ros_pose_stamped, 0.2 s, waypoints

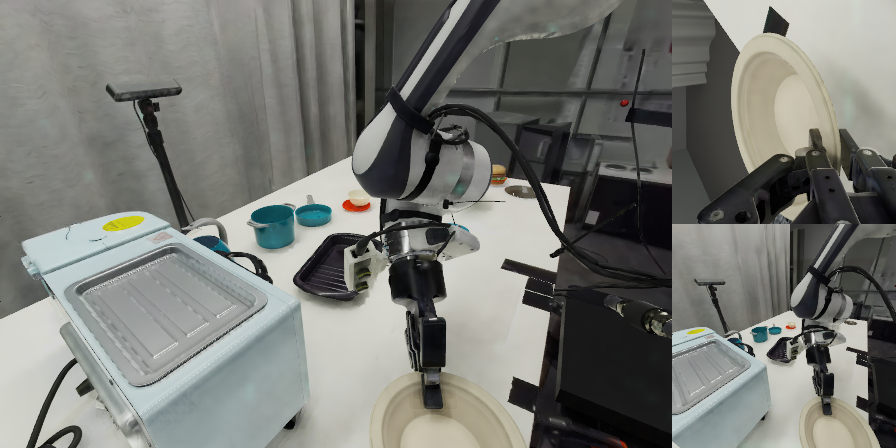R 348 227 79, -43 67 -61, 34 -51 -79, 17. Camera 291 499 452, 50 -73 -46, -83 -55 -3
pose: {position: {x: 0.3479, y: 0.2267, z: 0.0791}, orientation: {x: -0.861, y: -0.255, z: 0.122, w: 0.423}}
gripper: {position: 0.0166}

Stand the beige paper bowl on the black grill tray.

pose: {position: {x: 0.3474, y: 0.2251, z: 0.0814}, orientation: {x: -0.861, y: -0.256, z: 0.123, w: 0.421}}
gripper: {position: 0.0163}
